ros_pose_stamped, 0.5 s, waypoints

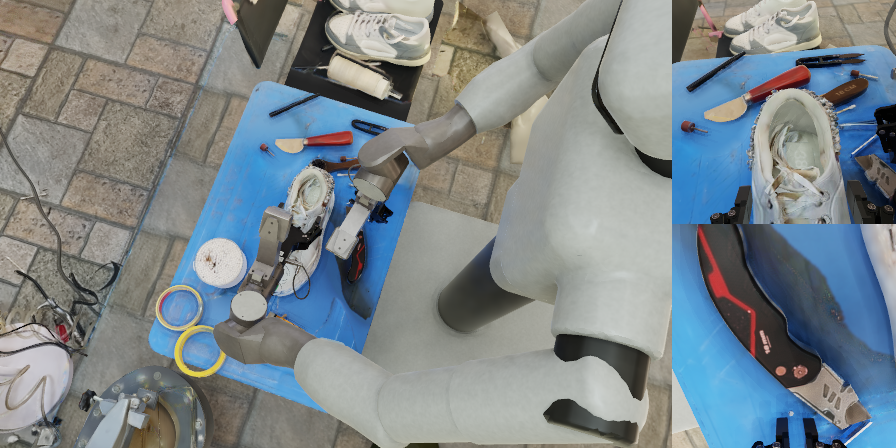R 275 -64 20, 1 0 -100, 96 -28 1, 10. L 404 4 102, -6 -89 -46, -100 6 1, 70. Camera 227 312 1221, 9 -27 -96, -95 -31 0
right_pose: {position: {x: 0.2752, y: -0.0639, z: 0.0198}, orientation: {x: 0.799, y: 0.601, z: 0.006, w: 0.001}}
right_gripper: {position: 0.0098}
left_pose: {position: {x: 0.4045, y: 0.0043, z: 0.1020}, orientation: {x: 0.586, y: -0.621, z: 0.355, w: 0.381}}
left_gripper: {position: 0.0702}

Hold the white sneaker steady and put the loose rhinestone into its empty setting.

right_pose: {position: {x: 0.2713, y: -0.0651, z: 0.0078}, orientation: {x: 0.800, y: 0.600, z: 0.000, w: 0.001}}
right_gripper: {position: 0.0094}
left_pose: {position: {x: 0.4044, y: -0.0021, z: 0.0960}, orientation: {x: 0.586, y: -0.621, z: 0.360, w: 0.376}}
